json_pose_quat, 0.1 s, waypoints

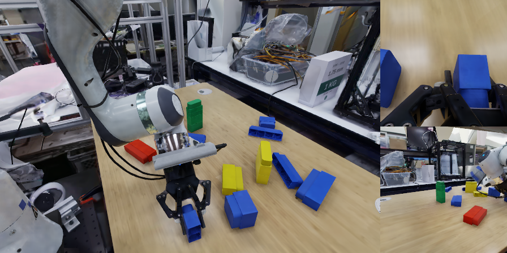R 336 -191 32, -19 -68 -71, -96 27 0, 41. Camera 214 -398 474, 44 71 -55, 83 -55 -4
{"arm": {"position": [0.336, -0.191, 0.032], "rotation": [0.306, 0.560, -0.734, 0.231], "gripper": 0.041}}

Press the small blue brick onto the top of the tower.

{"arm": {"position": [0.335, -0.191, 0.034], "rotation": [0.307, 0.559, -0.735, 0.232], "gripper": 0.001}}
